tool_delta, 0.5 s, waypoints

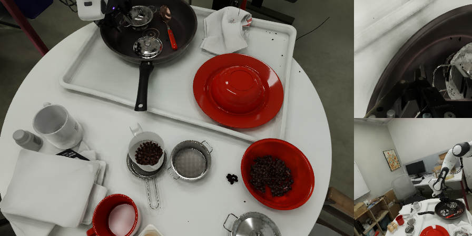R -181 543 628, 18 93 33, 73 -35 59, 42. Camera 584, -1 89 45, 100 1 0

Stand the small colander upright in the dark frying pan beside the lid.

R506517401500500500501
